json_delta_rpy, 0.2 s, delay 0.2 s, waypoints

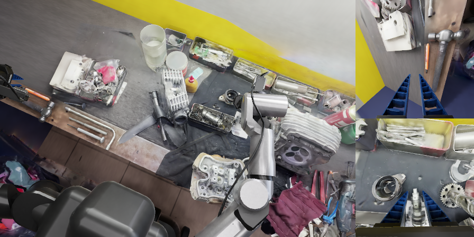R 600 -244 21, 33 6 -94, 13 -99 -2, 38. L 306 566 126, 45 2 -90, -89 5 -44, 21. Camera 182 -132 1004, 26 11 -96, 41 -91 0

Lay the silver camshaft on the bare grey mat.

{"right": {"position": {"x": -8.8, "y": -1.6, "z": -0.6}, "rotation": {"roll": -2.7, "pitch": -4.4, "yaw": 2.1}, "grip": 0.38}, "left": {"position": {"x": 0.0, "y": 0.2, "z": -0.4}, "rotation": {"roll": -0.2, "pitch": 0.2, "yaw": 0.1}, "grip": 0.22}}
